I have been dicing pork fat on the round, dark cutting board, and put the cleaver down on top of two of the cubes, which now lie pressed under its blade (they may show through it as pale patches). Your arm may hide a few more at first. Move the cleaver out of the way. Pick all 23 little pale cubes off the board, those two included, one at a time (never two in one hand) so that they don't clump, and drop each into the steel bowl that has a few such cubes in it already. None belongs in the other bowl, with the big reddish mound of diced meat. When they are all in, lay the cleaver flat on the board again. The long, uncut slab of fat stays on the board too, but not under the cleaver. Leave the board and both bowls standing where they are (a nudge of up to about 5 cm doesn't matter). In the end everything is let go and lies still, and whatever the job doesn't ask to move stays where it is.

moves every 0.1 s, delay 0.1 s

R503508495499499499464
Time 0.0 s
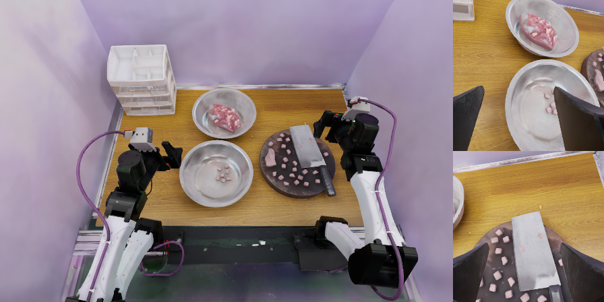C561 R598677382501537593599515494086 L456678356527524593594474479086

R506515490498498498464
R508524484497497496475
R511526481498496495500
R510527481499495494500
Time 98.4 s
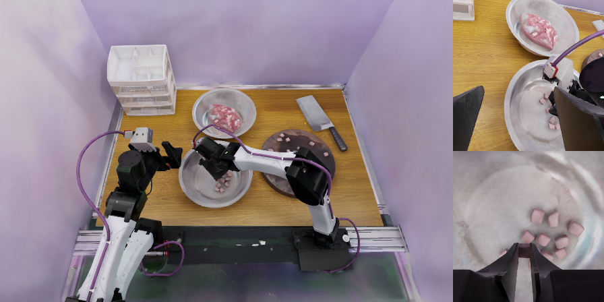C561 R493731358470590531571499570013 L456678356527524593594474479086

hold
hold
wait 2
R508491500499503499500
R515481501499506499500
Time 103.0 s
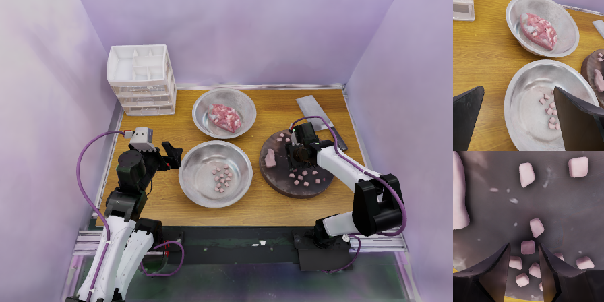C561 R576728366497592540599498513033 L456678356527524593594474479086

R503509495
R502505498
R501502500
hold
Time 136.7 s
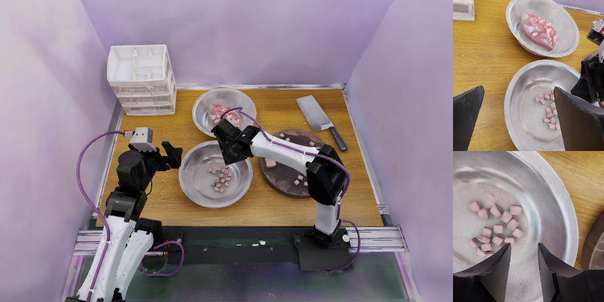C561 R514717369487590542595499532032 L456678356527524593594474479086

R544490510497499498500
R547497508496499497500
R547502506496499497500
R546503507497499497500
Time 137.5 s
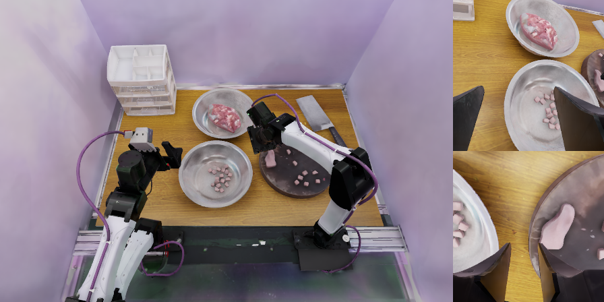C561 R541713377491592539596499526032 L456678356527524593594474479086

R539509513500498500500
R538510514
R537511514501498501500
R536512515
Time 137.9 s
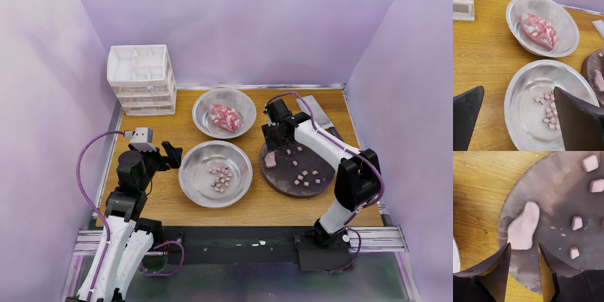C561 R555716380493593537597498524032 L456678356527524593594474479086

R535515515501498501500
R533516515
R522512512501497501500
R517515510501496501500
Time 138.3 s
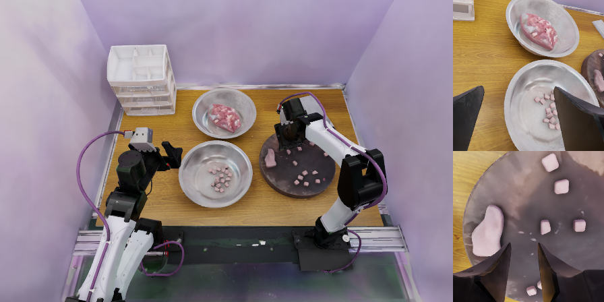C561 R566720383494593537598498522032 L456678356527524593594474479086

R513518509501496501500
R513521507500496501500
R513520507
R507520507
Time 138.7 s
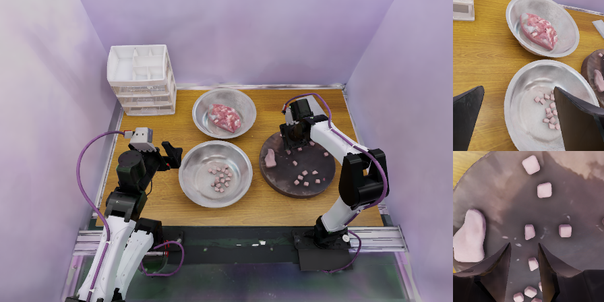C561 R572722385493592538597498522032 L456678356527524593594474479086

R502521505
R499523503
R499522502
R499521502
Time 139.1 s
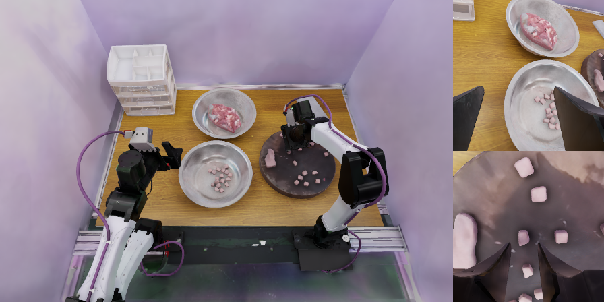C561 R573726386492592539597498523032 L456678356527524593594474479086

R499520503
R500519502
R500516502
R500513501
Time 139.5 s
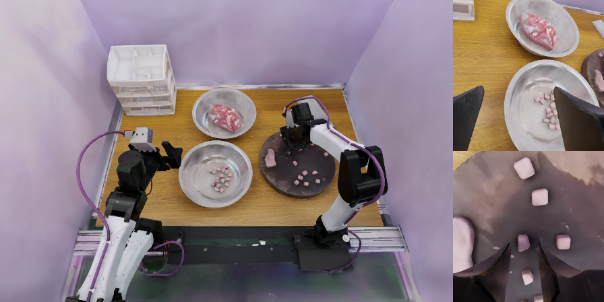C561 R573728386492592539597498524032 L456678356527524593594474479086

R500512501
R500512501
R500512500
R501511500
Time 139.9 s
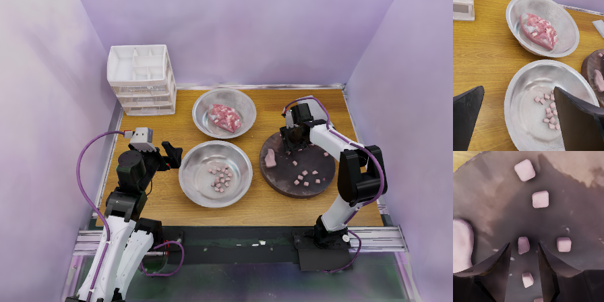C561 R573729387492592539597498524032 L456678356527524593594474479086

R501507499
hold
hold
hold
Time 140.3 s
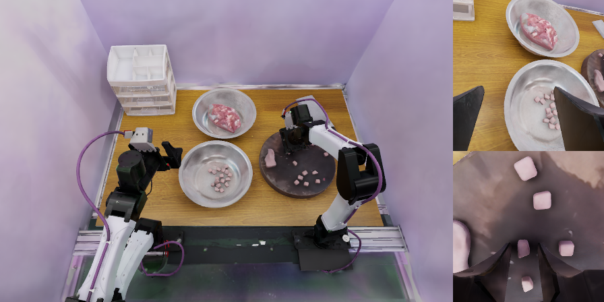C561 R573731386491592538597499525032 L456678356527524593594474479086

R500501501500500500468
R500501501500500500468
R500501500500500500480
R500501499499500500494
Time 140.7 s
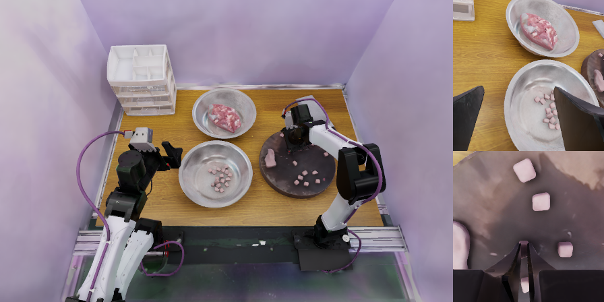C561 R573731387491592538597499525007 L456678356527524593594474479086

R500501499499500500494
R500501499499501500494
R498493498500500500494
R496484498500499500494
R486472495500498500494
R477459491500497500494
R467453490501497501494
R461450489503497501494
